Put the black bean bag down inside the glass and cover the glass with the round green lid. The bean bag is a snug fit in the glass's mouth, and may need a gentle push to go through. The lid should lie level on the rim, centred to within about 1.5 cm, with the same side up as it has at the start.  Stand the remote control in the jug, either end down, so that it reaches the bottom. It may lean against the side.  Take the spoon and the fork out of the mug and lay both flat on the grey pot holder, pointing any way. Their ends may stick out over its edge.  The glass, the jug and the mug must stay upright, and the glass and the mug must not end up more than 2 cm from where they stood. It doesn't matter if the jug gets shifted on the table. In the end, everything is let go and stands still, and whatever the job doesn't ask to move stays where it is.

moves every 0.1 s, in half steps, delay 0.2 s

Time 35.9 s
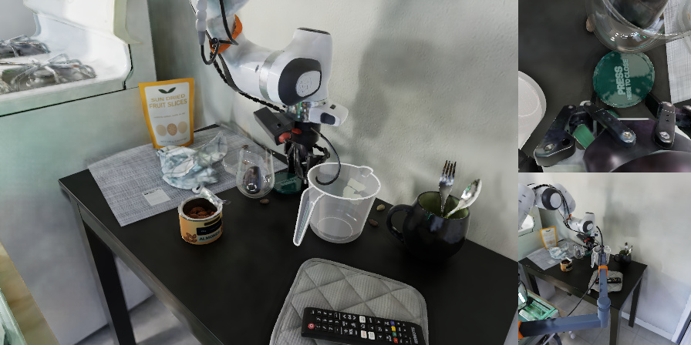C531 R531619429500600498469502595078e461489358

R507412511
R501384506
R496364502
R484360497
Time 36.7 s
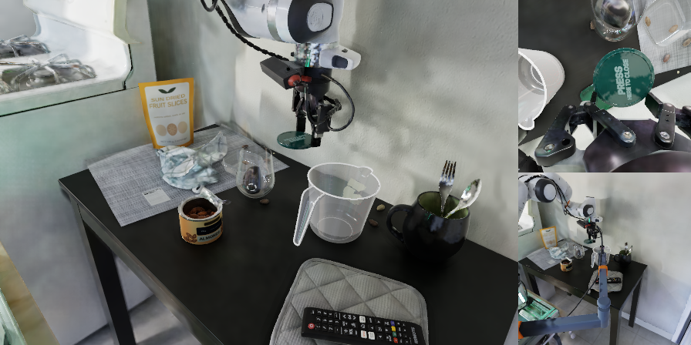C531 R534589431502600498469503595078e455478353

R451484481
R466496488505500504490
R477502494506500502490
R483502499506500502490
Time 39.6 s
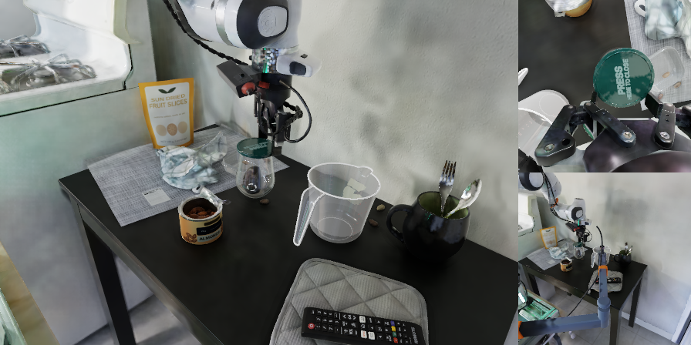C531 R512594421499600500466500594078e445465345

R503510505498506499490
R503508505498506499490
R503508505498506499514
R503508505498506499510
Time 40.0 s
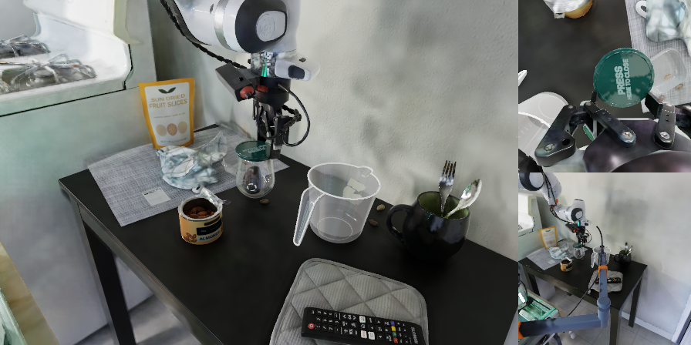C531 R511595420499600500466500594078e445465345

R503506505498506499510
R503504505
R505502504
R506500505
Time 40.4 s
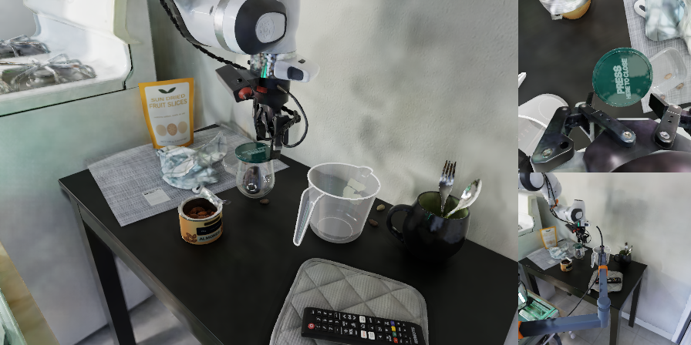C531 R511596421499600500468500595088e445465345

R506498502
R506500502
hold
hold
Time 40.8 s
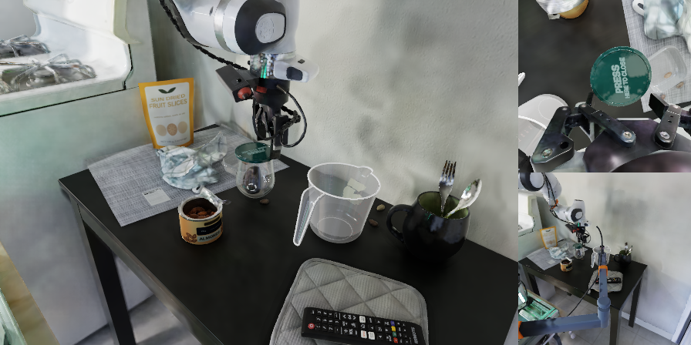C531 R511596421500600500469500595088e445466346

hold
hold
hold
R498498496
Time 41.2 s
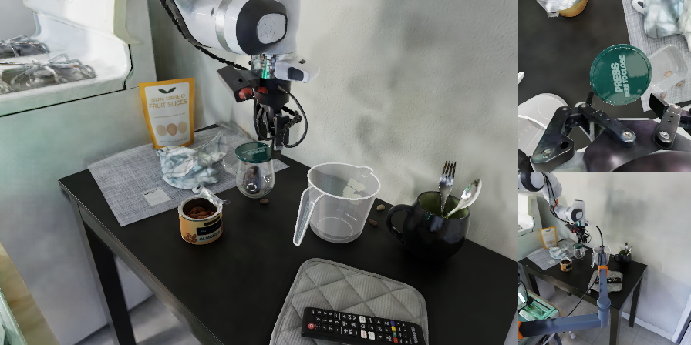C531 R512596422500600500469500595088e445466346

R498498496
R498498496
R498498496
R508472499
R517444501
R528414481500504500500
R535394459500508500500
R535394412500514500482
R533402375502518501482
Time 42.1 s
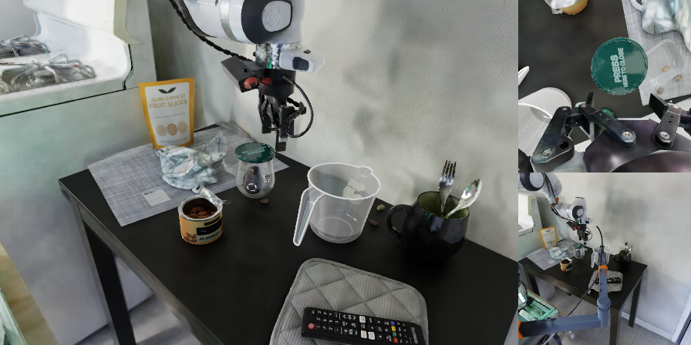C531 R515590422500600499470501595088e445465345

R523426344503520503484
R511446324503522503494
R499466317505522504500
R490480318506522505500
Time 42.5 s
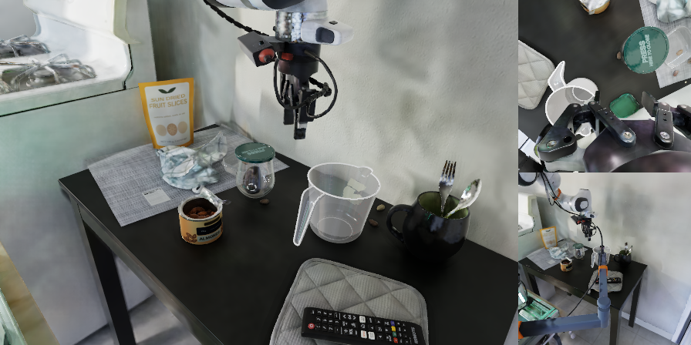C531 R525576402502600497482504598070e440458335

R486492322507522503500
R487502325509522502500
R489514329510522500500
R491524333511522499500
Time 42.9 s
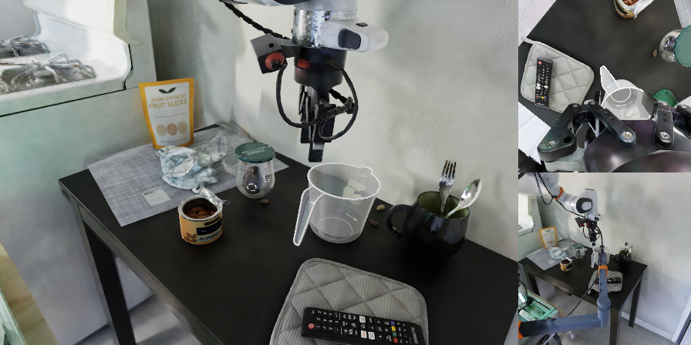C531 R528574377500600495494505600070e435454326

R491538339511520499500
R493548343511520499500
R492568360510518498500
R494584374510516498500
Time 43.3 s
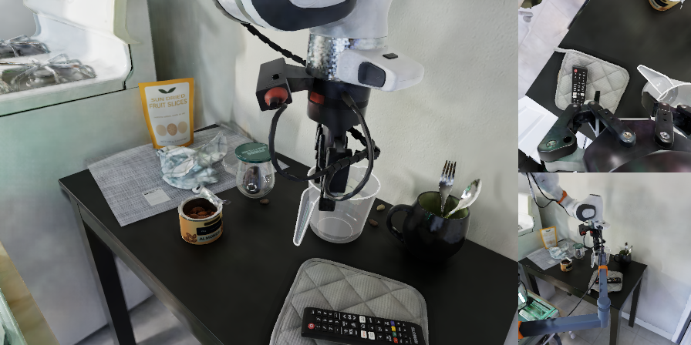C531 R529579346499600495509505599070e433452319

R495594414510512498500
R497602446508510496500
R499576476507504498500
R499548494507502498500
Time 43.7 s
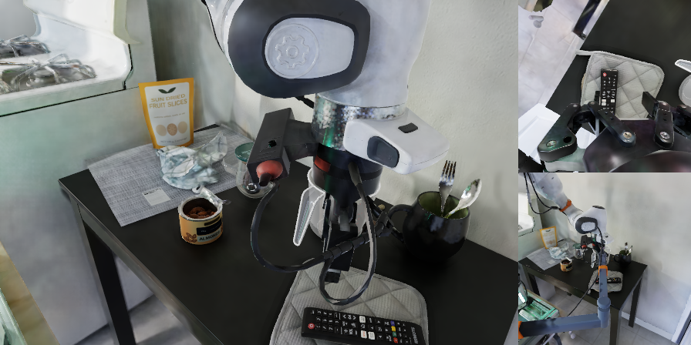C531 R529591329499600497518503598070e436453317

R502520501507500498500
R503504503507498495500
R505498504507498495500
R503498503507498495500
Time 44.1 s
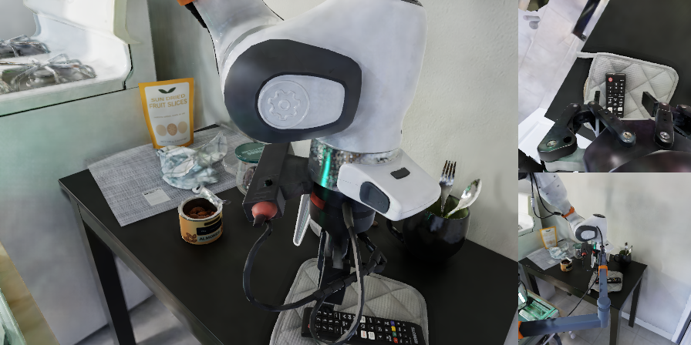C531 R528597328498600497519504598070e441455318

R499500502505498497500
hold
R494500501
R494500501
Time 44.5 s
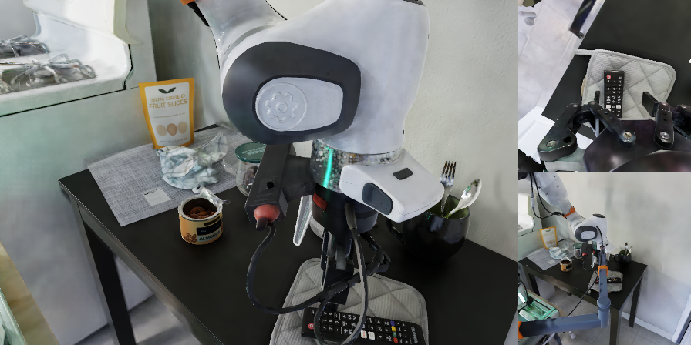C531 R529597328500600499519501598070e441455318

R496498502
R496496502
R499496502
R500496500
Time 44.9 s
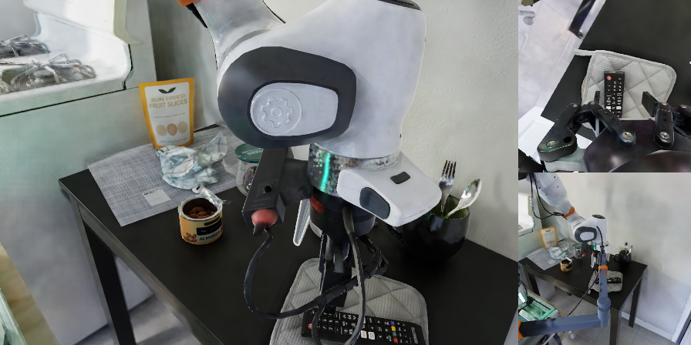C531 R529597328500600499518501598070e441454318

hold
hold
hold
hold
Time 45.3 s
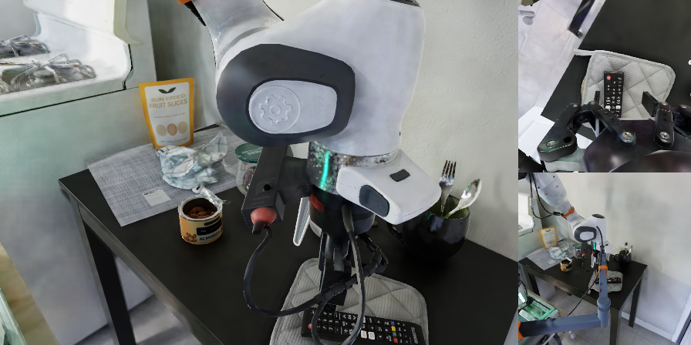C531 R529597328501600500518500598070e441455318

R500526497
R502552494
R505578494499498502500
R509600492
R512598494
R514590496
R517562498
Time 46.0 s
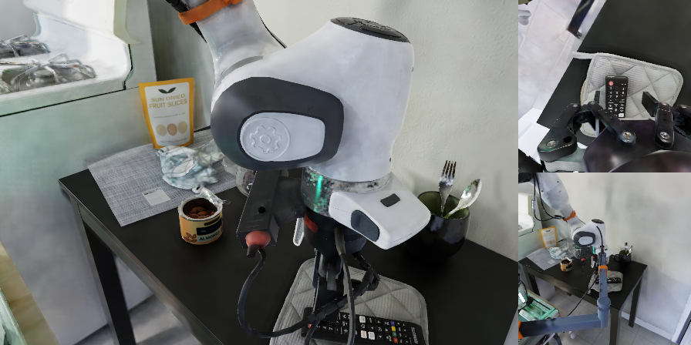C531 R527606327500600500518500598070e446457320

R520538501
R522520502500498500460
R522512502500498500460
R517510501500498500460
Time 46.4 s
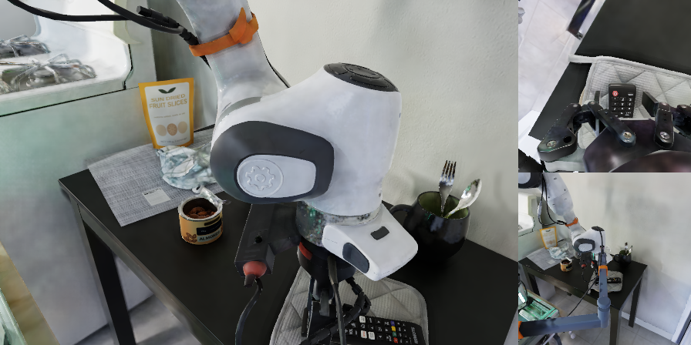C531 R527613327500600499518501598068e451461321

R510510500500500500460
R503508500500500500460
R499504502500500500460
R497474500500500500460
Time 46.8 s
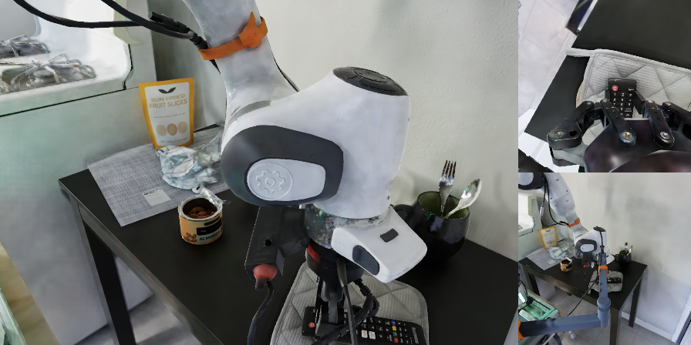C531 R530614327500600500517500599042e453462322

R496442502500500500460
R496392505
R494346508500500503490
R490310512506508515490
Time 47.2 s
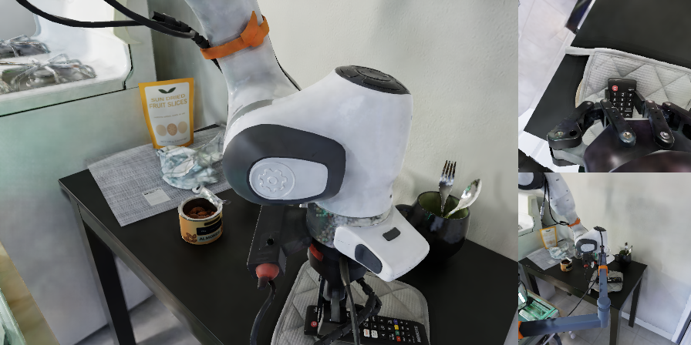C531 R530612327501600500517500599042e451461321

R485294516511516524490
R484296526515524535490
R487306536520530542490
R491322552522534549490
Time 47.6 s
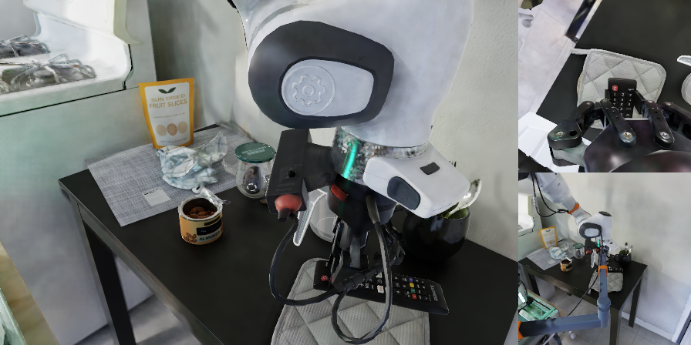C531 R531586331490599506520496598042e441454317

R500334564523536554490
R506352585525538558490
R517370601524538560490
R526408621523538564490
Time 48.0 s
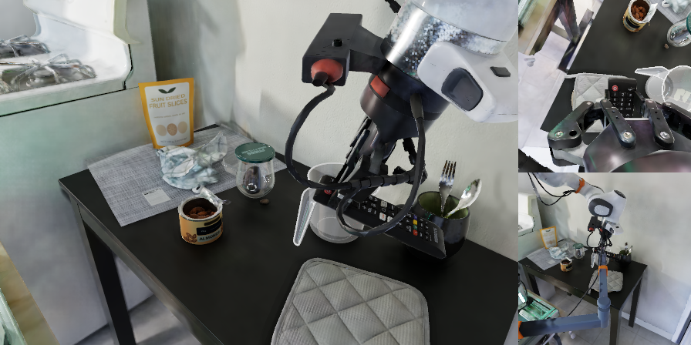C531 R530562340472593522534488593042e438453316

R532436636521536566490
R535474648520534565490
R534500653520532565490
R532518652518530561490
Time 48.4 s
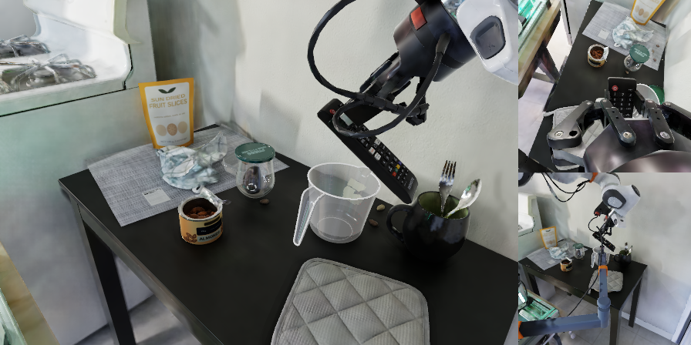C531 R533547363451574547556485582042e452462319

R529526649516528559490
R525520628511522550490
R520512609506518543490
R511496566499510530490
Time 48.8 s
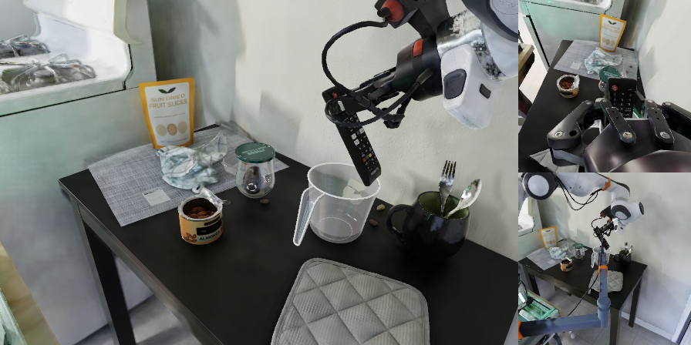C531 R537552384443554562569490572042e465472323

R505484529495506519490
R499474504492502514490
R494470495493502512490
R489472494491502511490
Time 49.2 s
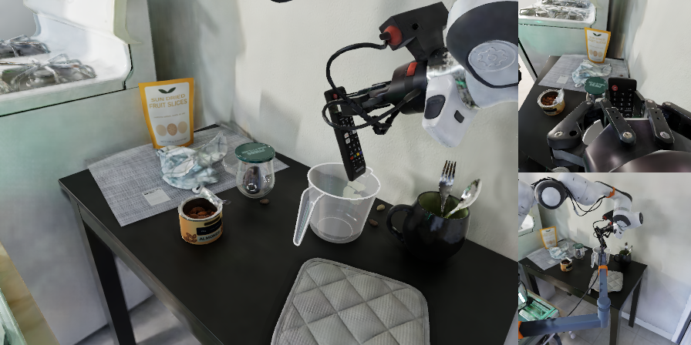C531 R540556396441545567573494568042e472481326

R488476496491502511490
R490482497492502509490
R490488497494500508490
R493492497495500503490
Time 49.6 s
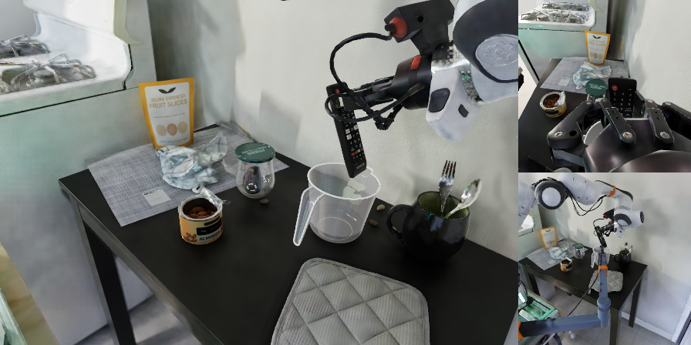C531 R540554396440544567574497568042e472481325

R495498496
R495500496
R495502496
R495504496
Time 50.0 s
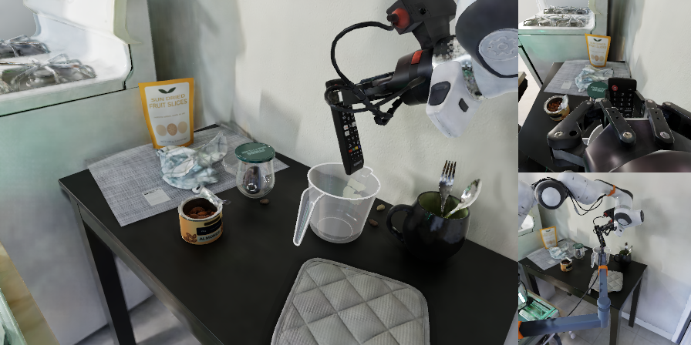C531 R539553396439543567574500567042e472481325

R495504496
R495506496
R495506496
R497504497
R496504499
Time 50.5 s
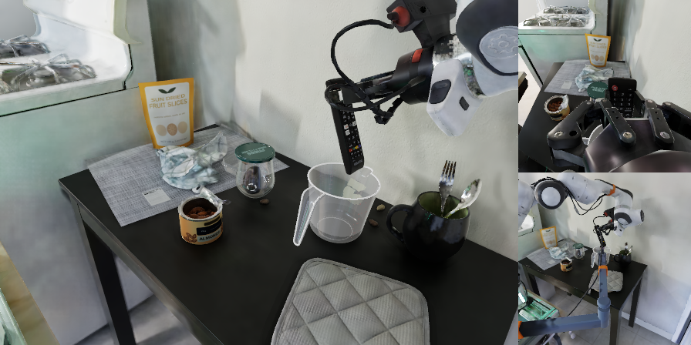C531 R539553395439544566574500568042e472481325

hold
hold
hold
hold
